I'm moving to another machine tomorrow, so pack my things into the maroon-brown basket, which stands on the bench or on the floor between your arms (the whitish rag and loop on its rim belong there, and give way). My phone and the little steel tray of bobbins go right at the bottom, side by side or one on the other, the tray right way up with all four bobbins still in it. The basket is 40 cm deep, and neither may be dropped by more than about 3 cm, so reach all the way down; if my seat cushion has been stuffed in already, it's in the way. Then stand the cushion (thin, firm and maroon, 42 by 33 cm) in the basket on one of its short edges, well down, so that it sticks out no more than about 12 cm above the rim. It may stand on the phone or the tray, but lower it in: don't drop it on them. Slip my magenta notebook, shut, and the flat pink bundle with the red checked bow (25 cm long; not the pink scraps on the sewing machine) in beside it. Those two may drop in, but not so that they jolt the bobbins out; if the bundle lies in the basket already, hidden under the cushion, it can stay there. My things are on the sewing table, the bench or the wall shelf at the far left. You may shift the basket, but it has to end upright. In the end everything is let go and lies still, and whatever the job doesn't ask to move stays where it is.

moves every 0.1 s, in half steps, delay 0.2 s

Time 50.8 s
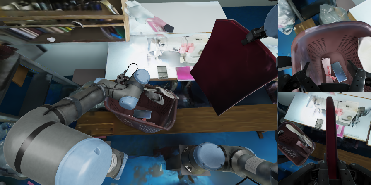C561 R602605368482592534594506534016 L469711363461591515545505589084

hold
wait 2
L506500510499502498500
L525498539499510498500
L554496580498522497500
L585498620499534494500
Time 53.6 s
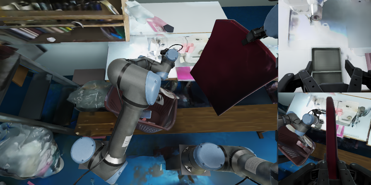C561 R602605368482592534594506534016 L544739443498591540600501505076

L497508502
L498506501
L497506502500498500512
L497506502500498500512
L497506502500498500512
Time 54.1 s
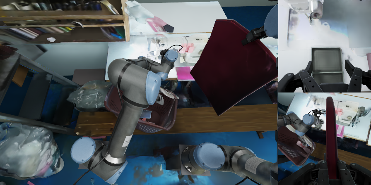C561 R602605368482592534594506534016 L543741443498591540600501505076

L497504502
L497504502
L497504502
L497508502
L497508502
L497506502
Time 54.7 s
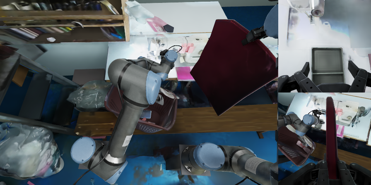C561 R602605368482592534594506534016 L543742443497591540600501505087

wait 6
L500506500
L500510500
L500514500
L500512500
L500514500
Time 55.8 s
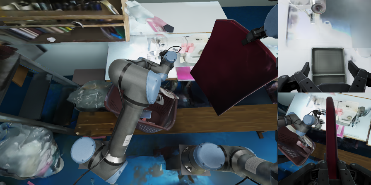C561 R602605368482592534594506534016 L543744444497591540600501506087

L500512500
L500512500
L500510500
L500506500500502500460
L500502500500502500460
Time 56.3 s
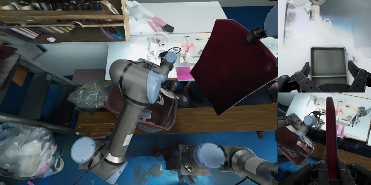C561 R602605368482592534594506534016 L543747444497591540600501506087

L499500498500500500460
L499500498500500500460
L499500498500500500460
L499500498500500500460
hold
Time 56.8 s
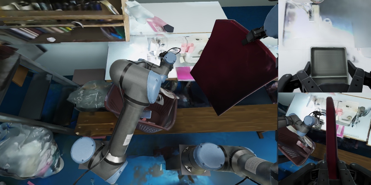C561 R602605368482592534594506534016 L543747444498591541600500505081

hold
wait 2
L501490497
L500480496
L500470496
L501466495
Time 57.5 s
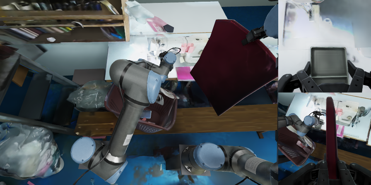C561 R602605368482592534594506534016 L542747444497591541600500505081

L501468495
L502468492
L502468492
L502466492
L502476496
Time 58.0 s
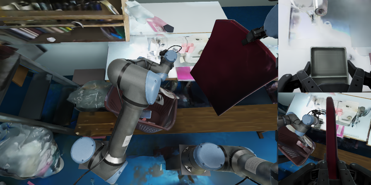C561 R602605368482592534594506534016 L542741443497591540600501505081

L502486499
L502496499
L502496499
L502494499
L503496501
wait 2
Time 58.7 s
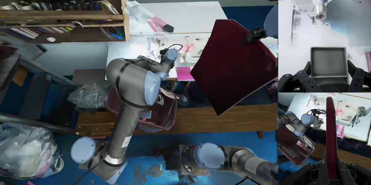C561 R602605368482592534594506534016 L542738442497591540600501505081

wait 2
L492494495499498498490
L473474479496490498490
L444448452492476498490
L414422425490462499490
L389406398488452500490
L370398370488446500490
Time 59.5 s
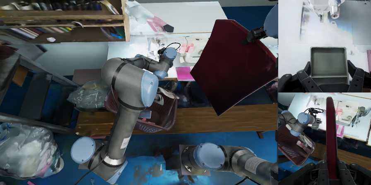C561 R602605368482592534594506534016 L536732436495593537599500515081

L354400344488440503490
L345408320489434504490
L340422304490432506490
L344438295492432507490
L354458296493436509490
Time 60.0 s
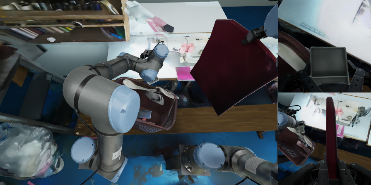C561 R602605368482592534594506534016 L509712407481595524585504553081

L368474304497442511490
L385490322497450511490
L407498351499458510490
L433504386500466507490
L458504429500480504490
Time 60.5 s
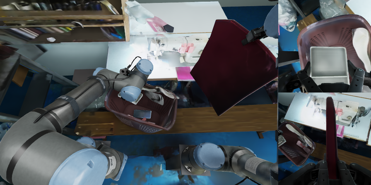C561 R602605368482592534594506534016 L474702358465594505546513588081

L482504469499492503490
L493502492
hold
hold
hold
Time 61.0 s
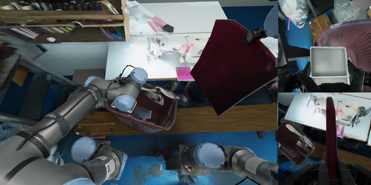C561 R602605368482592534594506534016 L467703346462593500535514593081

L502506503500498500490
L513520513503492501490
L527542530505486501490
L542566543510480501490
L551590551511474503490
L560612550513468502490
L564632546514466504490
L564648534515464502490
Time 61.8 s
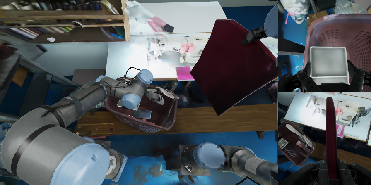C561 R602605368482592534594506534016 L473714352461592501524509597081

L560656523516464504490
L554658510516466504490
L547654498514468504490
L537642488514472504490
L528622484513474502490
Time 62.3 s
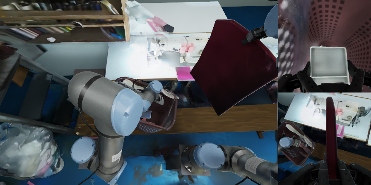C561 R602605368482592534594506534016 L488750360458591501493496600081

L519594482510482501490
L511560487505488501490
L505528492
L502508499
hold
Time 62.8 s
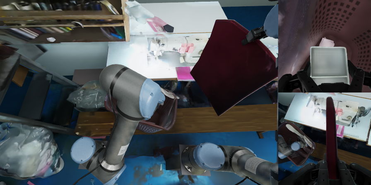C561 R602605368482592534594506534016 L493773357457590501478489597081

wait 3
L506508503499500498490
L514516508500498496490
L521522511499498494490
L522522513499498494490
L520522514499498494490
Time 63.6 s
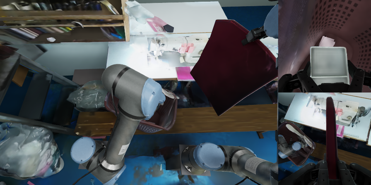C561 R602605368482592534594506534016 L495775357458591500477489597081

L520522514
L517524513500498496490
L516526511500500496490
L513528511
L512528512
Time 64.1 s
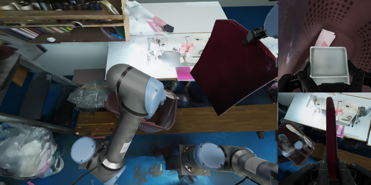C561 R602605368482592534594506534016 L500780360462592499475490596081

L507528512499502498490
L504530511
L502530511500504500490
L500530512500504500490
L499530510501506502490
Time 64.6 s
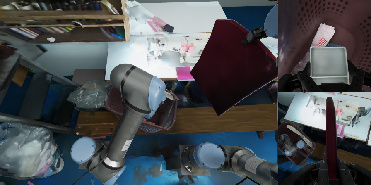C561 R602605368482592534594506534016 L502787363463593499476491597081

L497530511500506500490
L495530512501508502490
L495530512498510501490
L494530513499510503490
L492528514499512503490
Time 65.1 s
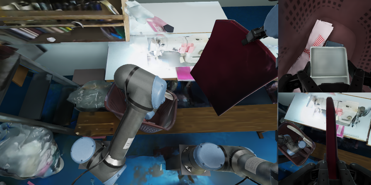C561 R602605368482592534594506534016 L501794365463593502481491598081

L490526515499512503490
L490526518497514502490
L490526518497514502490
L487526517498516504490
L492516510499510503490
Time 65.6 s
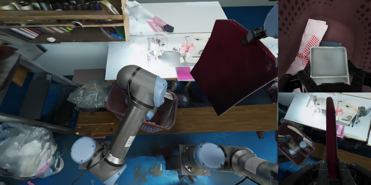C561 R602605368482592534594506534016 L500800369461592504492492599081

L492516510498510501490
L493514511498508501490
L493516511498510501490
L493514509501508502490
L494516506500506500490
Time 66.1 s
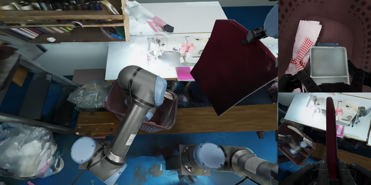C561 R602605368482592534594506534016 L498804371460591507501493600081

L495514503
L498512504498502501490
L498512504
L497510502
L497510499
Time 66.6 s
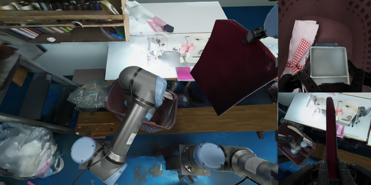C561 R602605368482592534594506534016 L497807372460591508504493600081

L498510501
L498512501
L499510503
L500508500
L500508500
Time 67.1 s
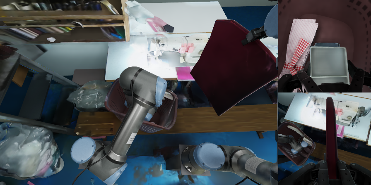C561 R602605368482592534594506534016 L497809372460591508505494600081

L498506501
L498504501
L500504500
L500506500
L500506500
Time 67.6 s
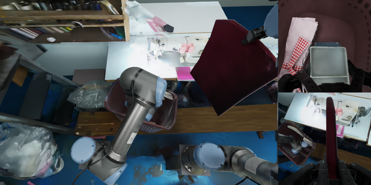C561 R602605368482592534594506534016 L497811372460591508505494600081

L500506500
L500506500
L500506500
L500504500
L500506500
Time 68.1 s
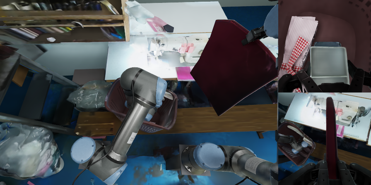C561 R602605368482592534594506534016 L497812372460591508505494600081

L500506500
L500506500
L500504500
hold
hold
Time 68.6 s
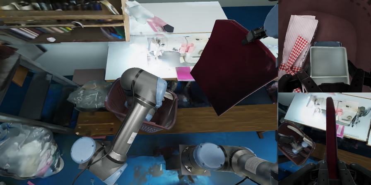C561 R602605368482592534594506534016 L497813372460591508505494600081

hold
hold
L500500500500502500514
L500500500500502500507
L498500501500502500507
hold
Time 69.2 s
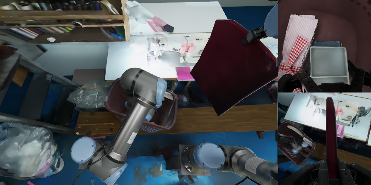C561 R602605368482592534594506534016 L497814373460591508505493600082

hold
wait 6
L500488500
L502478499
L502468499
L503466501
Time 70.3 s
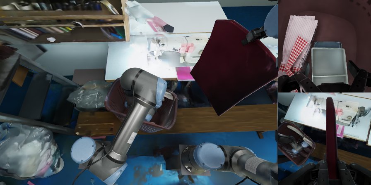C561 R602605368482592534594506534016 L497814372460591508506494600087

L503464501
L503464501
L501478502
L501490502
L501498502
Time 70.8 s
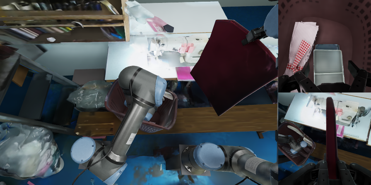C561 R602605368482592534594506534016 L496807372460591508506494600087

L503498501
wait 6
L500486500500496500500
L498448497503486501500
L491394489506470503500
L483348475509458504500
L474322460511450507500
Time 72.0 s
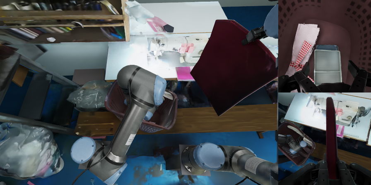C561 R602605368482592534594506534016 L497802372459591507503493600087

L465314441511448507500
L456322429512448509500
L452346424512454509500
L457382430510462508500
L470426453506476506500
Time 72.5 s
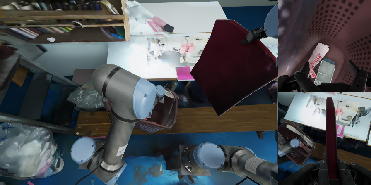C561 R602605368482592534594506534016 L490764362454589498466484593087

L487468478502490503500
L496494493
hold
hold
hold
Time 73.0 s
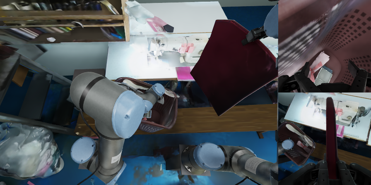C561 R602605368482592534594506534016 L485747352451587494451478585087

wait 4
L496478528503500498500
L479412598510498497500
L441312686520498495500
L448344647517498497500
L404284657521498499500
L347206651525496504500
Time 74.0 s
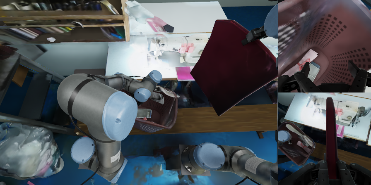C561 R602605368482592534594506534016 L479728372452588500450473582087

L361236631523496503500
L340230571521496508500
L323214523520494514500
L344246516519494512500
L384310476513494511500
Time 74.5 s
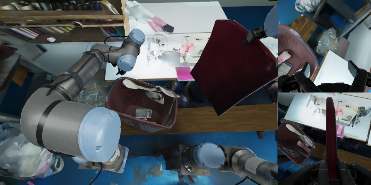C561 R602605368482592534594506534016 L449672398449585512450459576087

L422376474507496508500
L436394478509496507500
L484474493
hold
hold
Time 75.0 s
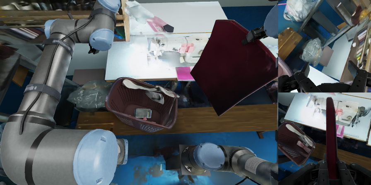C561 R602605368482592534594506534016 L425635395442580518450449570087

hold
R488500503500496500490
R452502512501484502490
R400504520501464502490
R348506522499448503490
R312508512499434503490
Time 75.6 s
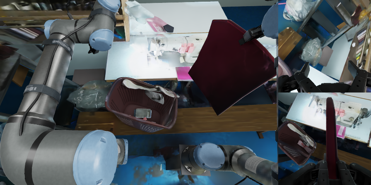C561 R599605369481592534593506537016 L425634395442580518450448569087

R288508495499428503490
R279506473500424504490
R284508453498424504490
R302508436498428504490
R334506431499438503490
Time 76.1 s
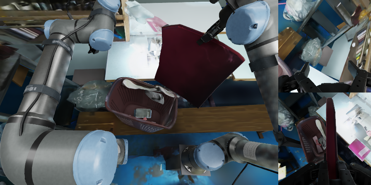C561 R552607369464591518558508581016 L425634395442580518450448569087

R375504437499452503490
R423504457499470503490
R467504480500488500490
R492502495
hold
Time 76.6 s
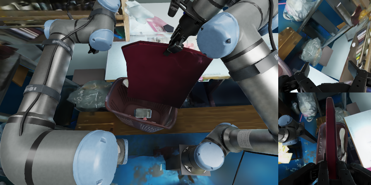C561 R522608356458591501522509597016 L425634395442580518450448569087

hold
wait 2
R494506501
R482526506501500497490
R463558512501500495490
R446592515504500491490
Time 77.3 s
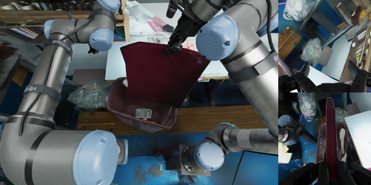C561 R521608356458591501522509597016 L425634395442580518450448569087

R430620516506500490490
R420642510507500489490
R414660500508502490490
R416674487510502489490
R421682472513504490490
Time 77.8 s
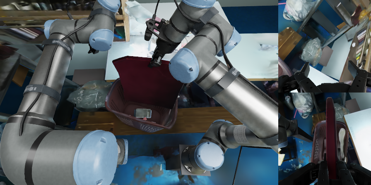C561 R509629359464593505522504597016 L425634395442580518450448569087

R433686461515504491490
R444682449516504495490
R462674444517502497490
R479658441515502498490
R496642442516502500490
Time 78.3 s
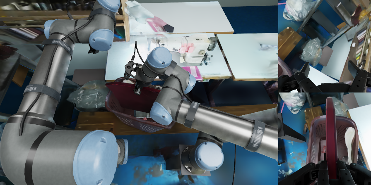C561 R491674351470594517525491596016 L425634395442580518450448569087

R506622448513504502490
R515602454512502505490
R516578465509502504490
R517556474508502502490
R511532487
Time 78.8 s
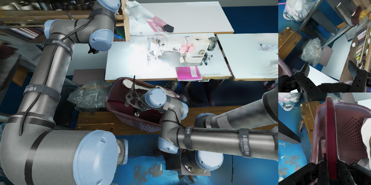C561 R490702339470592526527482595016 L425634395442580518450448569087

R506514494
hold
hold
hold
hold
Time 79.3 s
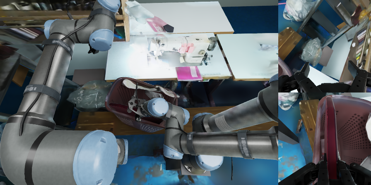C561 R492709336469590530528479594017 L425634395442580518450448569087

R498510497503500498490
R493520492505502497490
R494518494
R495516496503502498490
R495516496
R495516496503502498490
R497514499
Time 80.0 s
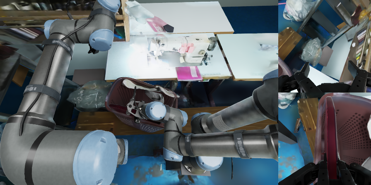C561 R491712335471590533529476593017 L425634395442580518450448569087

R500514500
R500514500
R500510500
R500510500
R500508500
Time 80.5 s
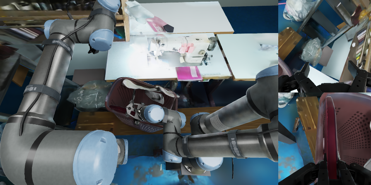C561 R491715334471590534529475592017 L425634395442580518450448569087

hold
R503502501500500500532
R503502501500500500532
R503502501500500500532
R500500500499500498521
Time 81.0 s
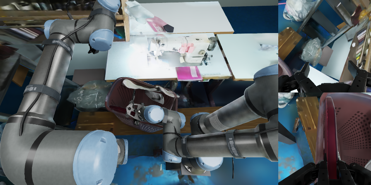C561 R491716334471590534529475592022 L425634395442580518450448569087

R500500500499500498508
hold
hold
hold
hold
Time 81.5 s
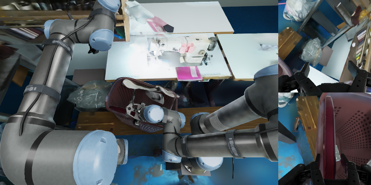C561 R491717334472590534529475592048 L425634395442580518450448569087

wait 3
R502488499
R503478498
R502466496
R501466495
R500478496
R499490498
hold
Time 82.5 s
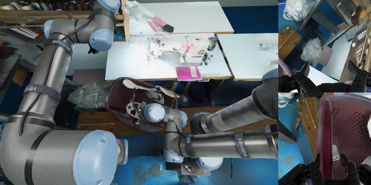C561 R492712334472590533529475592048 L425634395442580518450448569087

hold
R496486493498496508500
R487450478495484526500
R482402457489468548500
R485366446493456562500
R496360446500456563500
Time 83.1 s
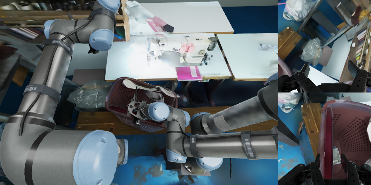C561 R490705331461587529526480595048 L425634395442580518450448569087

R504394460506468545500
R507448480503486521500
R503488494500496504500
hold
hold
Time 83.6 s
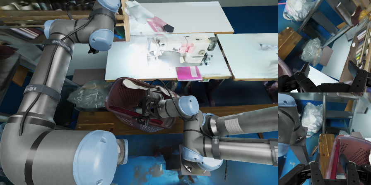C561 R489682322428568515507486599048 L425634395442580518450448569087

hold
R501502506498504501500
R501504518495510503500
R502504538487520505500
R504506558480530509500
R507508579475540513500
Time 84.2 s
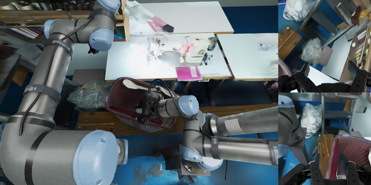C561 R489683324428567516511488599048 L425634395442580518450448569087

R516512598471548517500
R527516616466554520500
R542522631463560524500
R559528644461564528500
R581536649461566532500
